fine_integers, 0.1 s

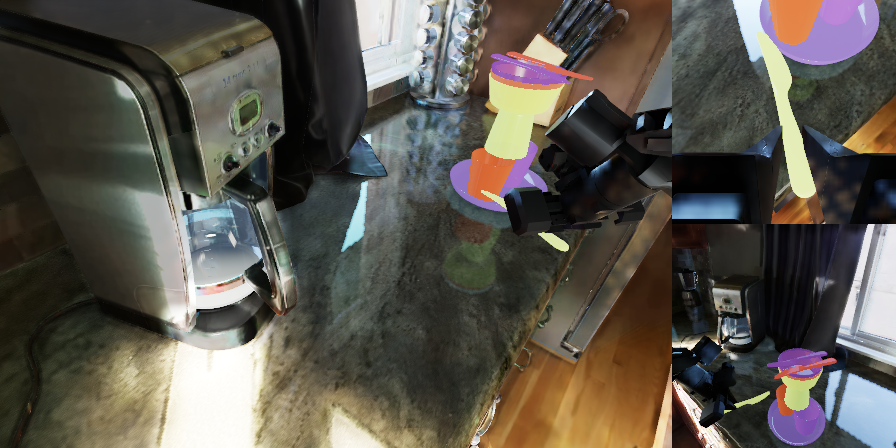R 271 -33 64, 46 -33 -83, -61 -80 -2, 16. Camera 188 545 427, 52 -60 -60, -75 -66 2
27125,-3326,6401,26958,-9171,8373,1583

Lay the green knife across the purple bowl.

29598,-3811,11093,26833,-9219,8909,1130
